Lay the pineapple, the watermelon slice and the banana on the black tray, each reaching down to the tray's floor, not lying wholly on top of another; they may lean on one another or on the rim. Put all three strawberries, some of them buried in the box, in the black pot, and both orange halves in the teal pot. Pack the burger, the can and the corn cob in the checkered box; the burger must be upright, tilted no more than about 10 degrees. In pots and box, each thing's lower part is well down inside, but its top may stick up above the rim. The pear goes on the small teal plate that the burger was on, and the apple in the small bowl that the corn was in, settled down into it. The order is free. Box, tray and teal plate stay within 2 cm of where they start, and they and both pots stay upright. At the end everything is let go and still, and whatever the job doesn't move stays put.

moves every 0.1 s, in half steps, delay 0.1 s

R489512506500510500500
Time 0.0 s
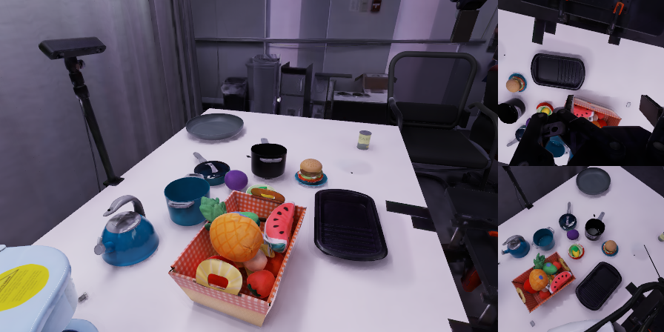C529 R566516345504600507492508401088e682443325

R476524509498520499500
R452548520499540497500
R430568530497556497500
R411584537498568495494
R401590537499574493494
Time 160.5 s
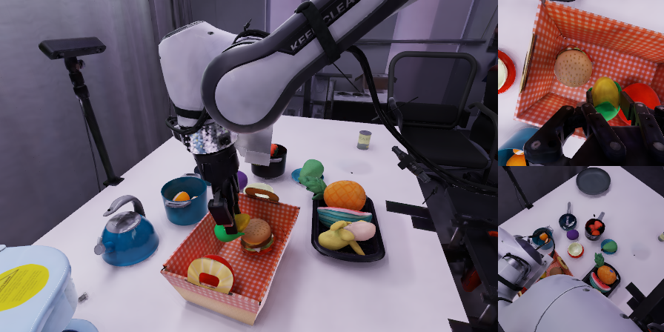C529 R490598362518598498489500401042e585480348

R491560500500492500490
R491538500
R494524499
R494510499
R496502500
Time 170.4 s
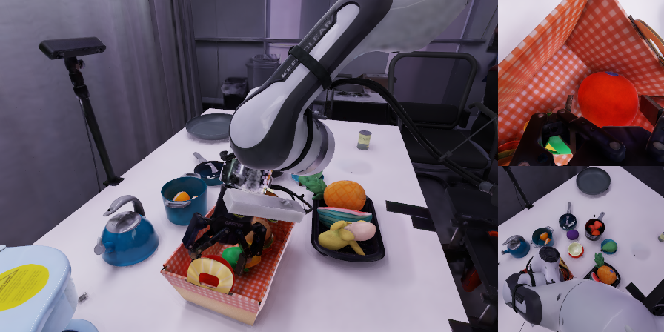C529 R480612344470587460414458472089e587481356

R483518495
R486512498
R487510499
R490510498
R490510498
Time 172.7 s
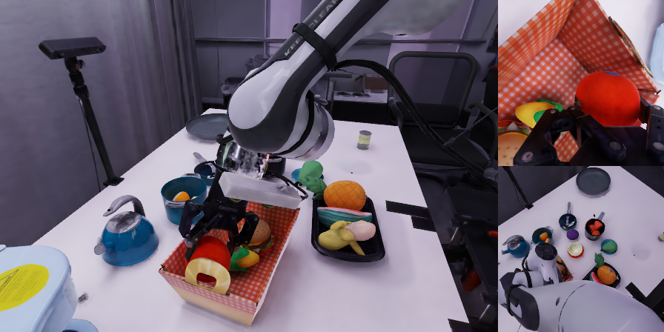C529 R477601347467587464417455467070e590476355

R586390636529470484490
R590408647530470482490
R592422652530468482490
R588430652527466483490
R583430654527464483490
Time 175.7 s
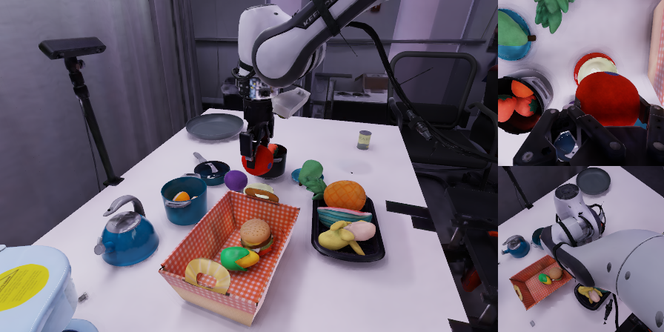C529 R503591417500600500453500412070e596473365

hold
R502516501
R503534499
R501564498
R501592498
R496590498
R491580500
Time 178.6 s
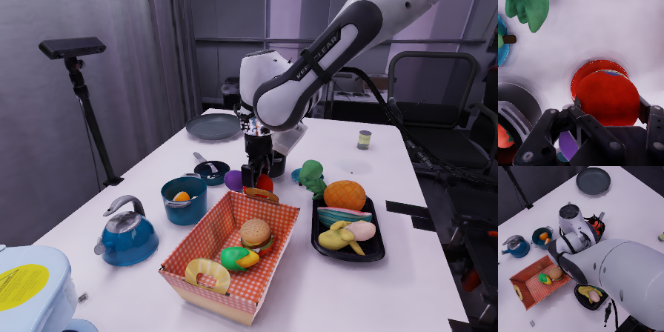C529 R503612416500600500453501412070e590483367

R501500498498500499518
R501500498498500499518
R502498501500500500512
R501494503
R500490504
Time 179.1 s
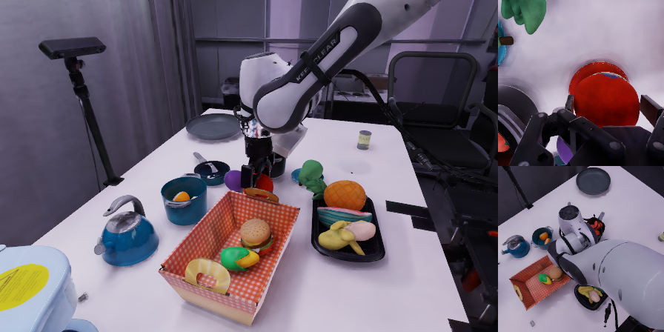C529 R504613415501600500453500412088e590483367

R500492504
R501492503
R503494499
R503496497
R503496497
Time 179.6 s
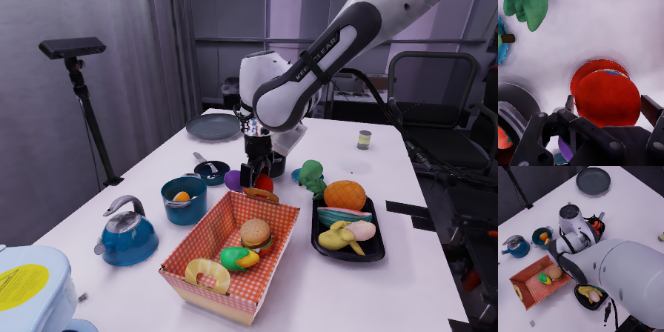C529 R503613416500600500453500412088e590483367

R503496497
R503496497
R503496497
R503496497
R503498497
R505498498
R506500496
R506500496
R506500496
R503500497
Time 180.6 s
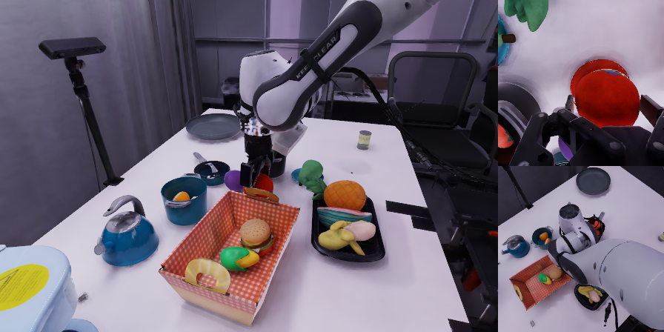C529 R503612416500600500453500412088e590483367

hold
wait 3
R499482502
R499462502
R511430509
R525404518
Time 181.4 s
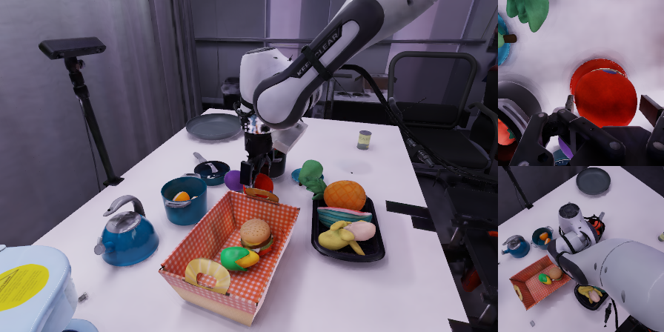C529 R503610416500600500453500412088e592481367

R566404549
R605414579
R636440604
R652462615
R653476613496498498493
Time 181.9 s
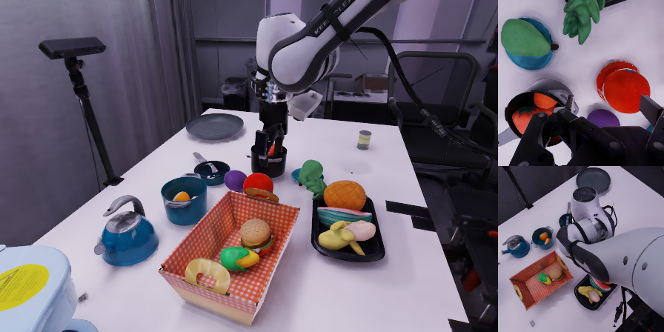C529 R515595428500600501452501413088e600470368

R647482608497498501494
R638482604497498501493
R631480606
R626478606500496504495
R625478608499496506500
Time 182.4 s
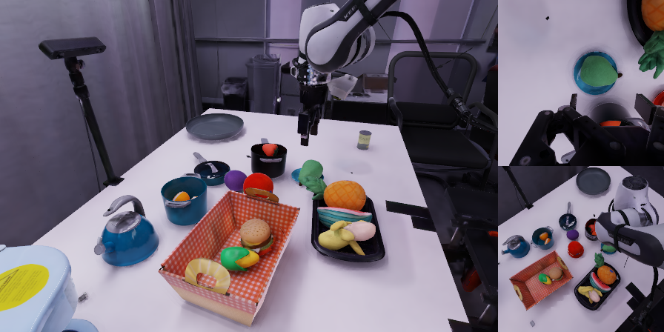C529 R544591450503600500451502413079e612464375

R624480609499498506500
R624482611499498506500
R624486611498498505495
R623488613498498505495
R621492617498498505494
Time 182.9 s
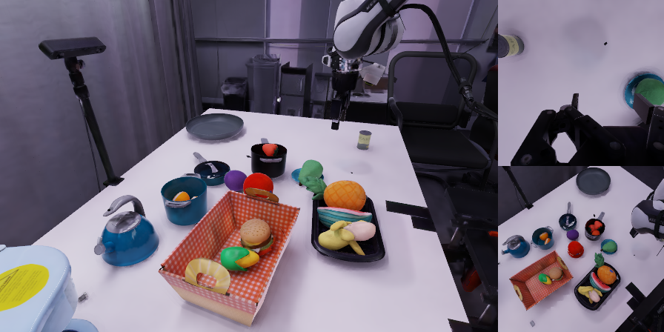C529 R571588470502600501451502413073e621462381

R619496622
R614504624
R609514629
R591520616
R575522607
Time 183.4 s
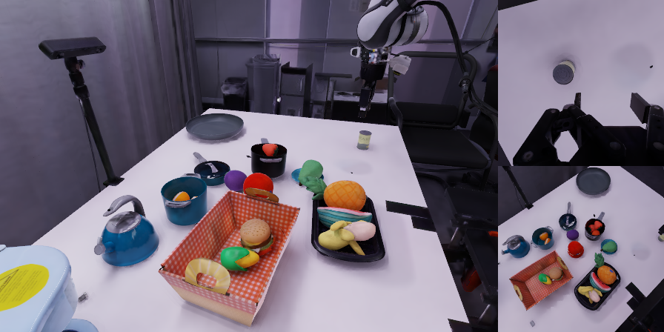C529 R597585489501600501451501413069e629464388

R544520583
R522518564
R501514546
R492512534
R488510527
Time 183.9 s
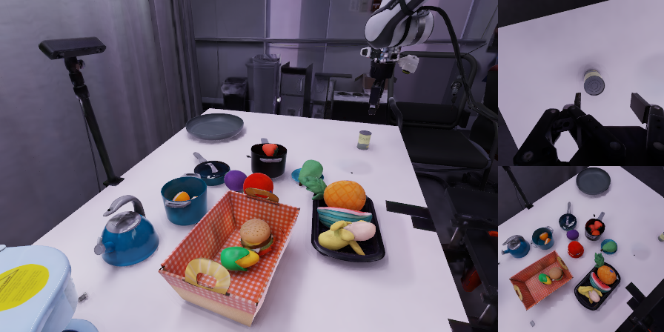C529 R608587499501600500451501413069e632469394

R489508526
R490508524
R490510524
R492508523
R495504522
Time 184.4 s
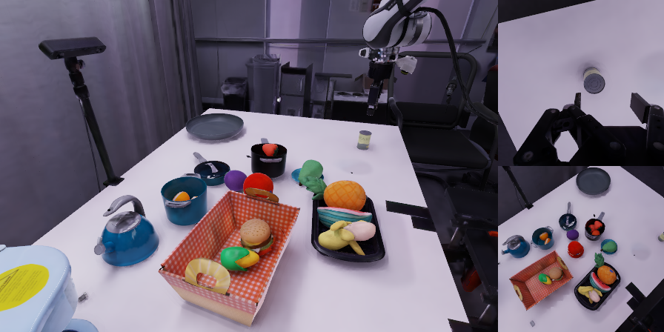C529 R607588500500600499452499412069e632471395

R497498516
R500494509
R501494503
R501494498
R502496496
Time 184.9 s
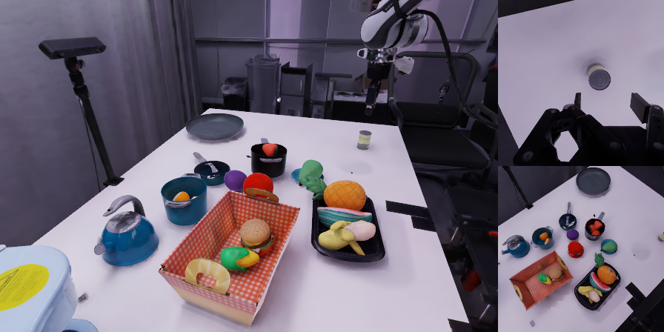C529 R606589503500600500452500412069e631473397

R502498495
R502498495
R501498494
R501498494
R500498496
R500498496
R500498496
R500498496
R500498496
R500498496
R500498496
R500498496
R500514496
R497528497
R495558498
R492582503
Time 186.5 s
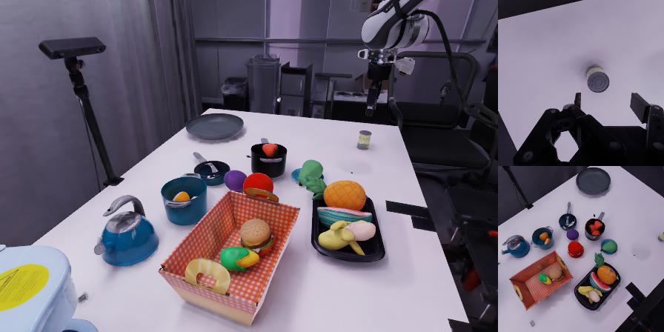C529 R607590501500600498452499412069e631473397

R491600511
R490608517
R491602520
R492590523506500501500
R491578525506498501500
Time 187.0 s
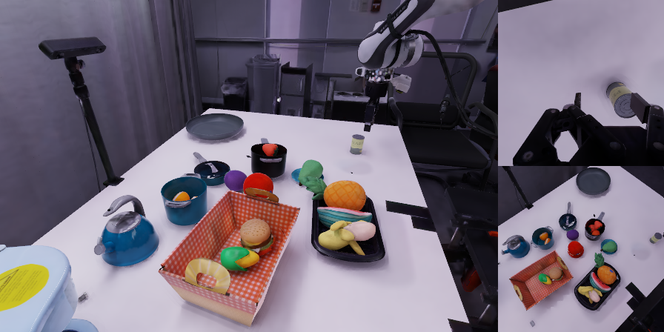C529 R607604498501600497452498412069e630478400

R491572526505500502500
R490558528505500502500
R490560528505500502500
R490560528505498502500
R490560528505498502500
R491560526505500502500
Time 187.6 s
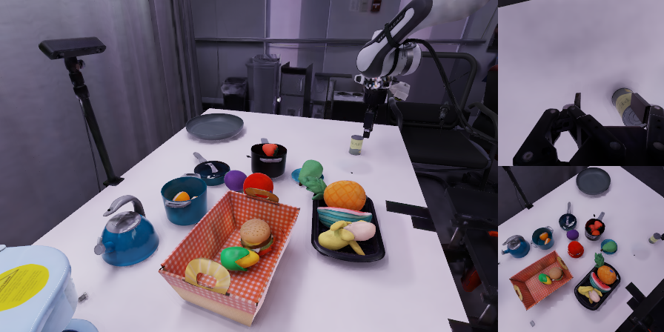C529 R607609498501600497452498412070e629481401

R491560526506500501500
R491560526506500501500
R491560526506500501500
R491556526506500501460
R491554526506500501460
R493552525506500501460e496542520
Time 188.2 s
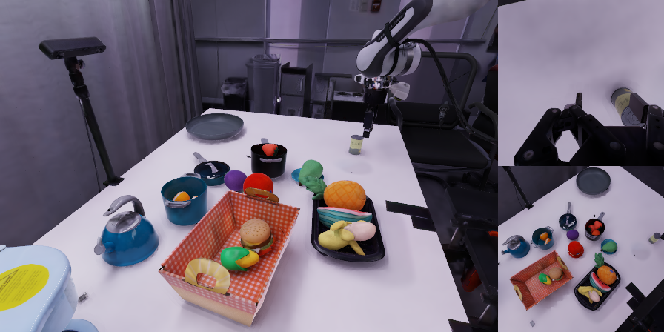C529 R606608498500600497452497412062e629481401

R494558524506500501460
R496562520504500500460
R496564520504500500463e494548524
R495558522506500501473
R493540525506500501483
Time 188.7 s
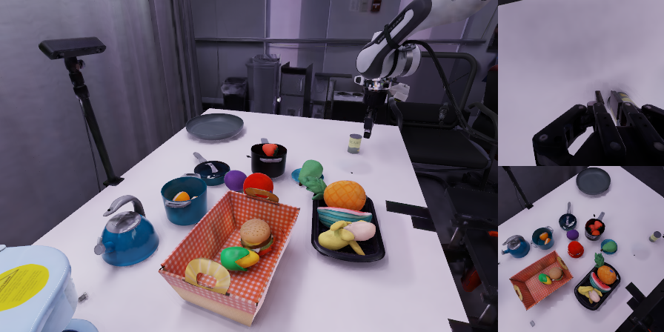C529 R607611498501600497452497412013e629482402

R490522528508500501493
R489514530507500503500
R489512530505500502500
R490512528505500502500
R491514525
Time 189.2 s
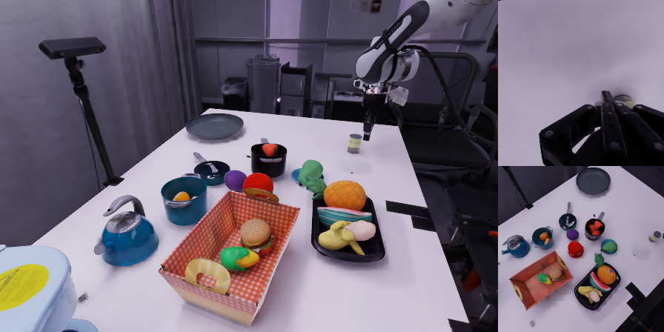C529 R606613499500600498452498412000e629484403

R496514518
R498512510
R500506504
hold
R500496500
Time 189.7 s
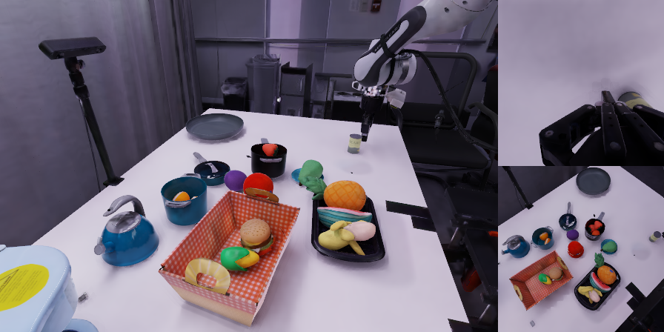C529 R606616502500600499452499412000e629487404

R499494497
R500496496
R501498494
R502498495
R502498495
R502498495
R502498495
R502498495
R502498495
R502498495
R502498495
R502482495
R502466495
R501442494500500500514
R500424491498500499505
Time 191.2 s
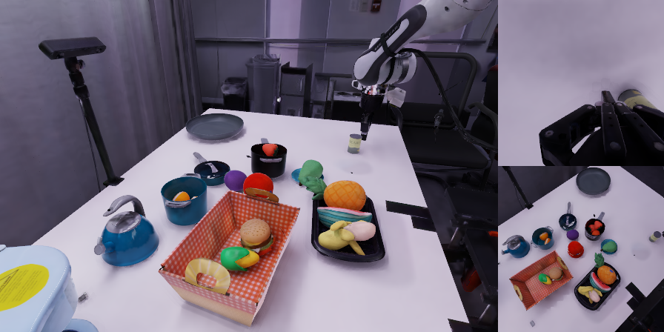C529 R605614502499600500452500412002e629486404

R489420480496500498529
R482424472497500497520
R469442462497500497540
R461460454498500495532
R458480451498500495538
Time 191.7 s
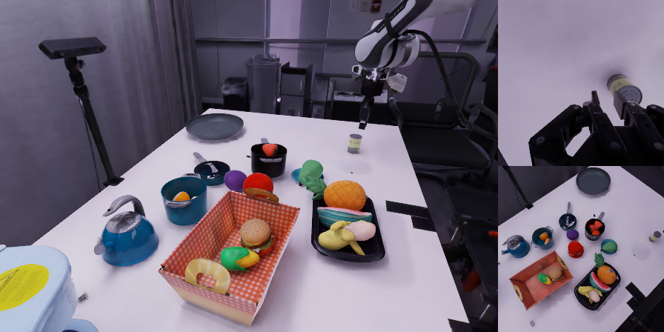C529 R601601501498600501452499412032e629479400

R460492452498500495530
R470496463498500495526
R483498475501500494517
R495496487501500494508
R505496493
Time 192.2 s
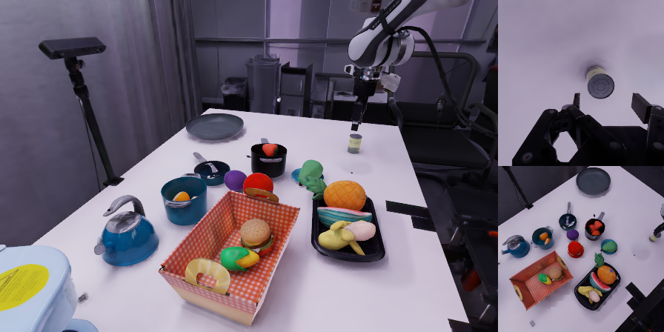C529 R593600494498600499453498412072e626475397

R508494497
R509494500
R509494500
R509494500
R507494499
R504496500
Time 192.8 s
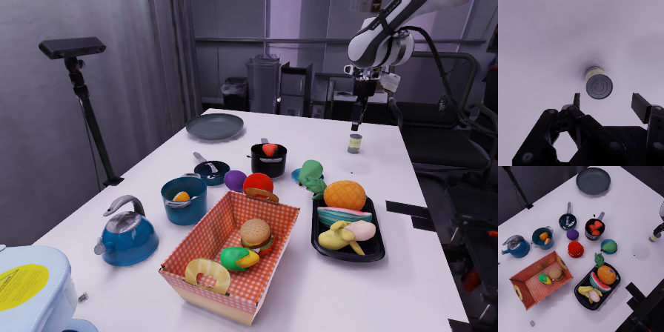C529 R593600494499600499453499412072e626475396

R503498499
hold
hold
hold
hold
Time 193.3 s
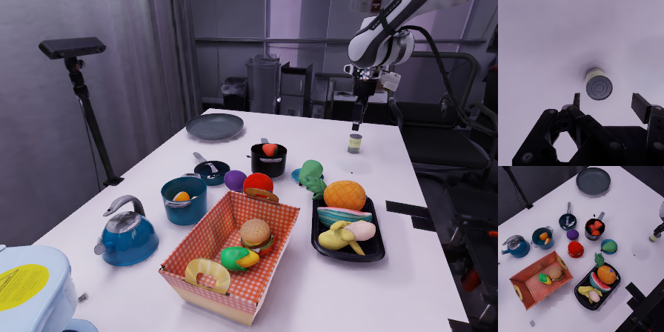C529 R594600493501600499453500412072e625475396

hold
R500520504
R500540504
R499558506
R499574508
R495580511
R494582513
R489568515
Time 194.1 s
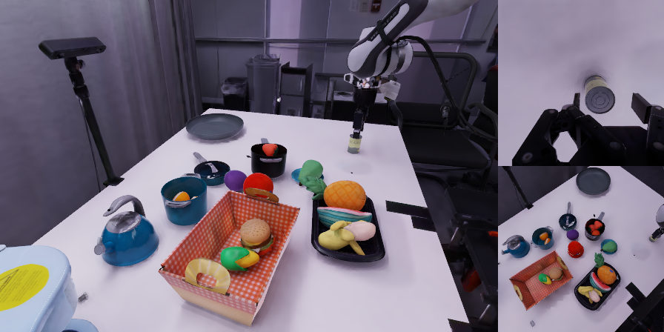C529 R595608492502600498453499412072e625478397

R486554516502500505500
R483536519504500506500
R482522521504500506500
R482514521504500506500
R481512518502500505500
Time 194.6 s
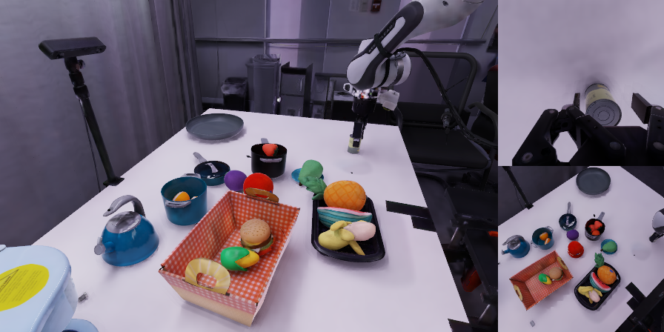C529 R596614491503600499453500412072e624481399

R481514518502500505500
R482514516502500505500
R485510515502502505460
R490506513500502504460
R494504508498502504460
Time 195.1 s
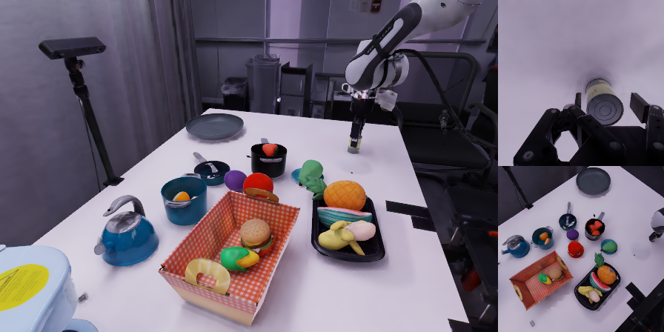C529 R595615493502600500453501412064e623482400

R497500507498502504460
R498500504498502504460
R499502502498502504460
R500502500498500504460
R498502499498500504460
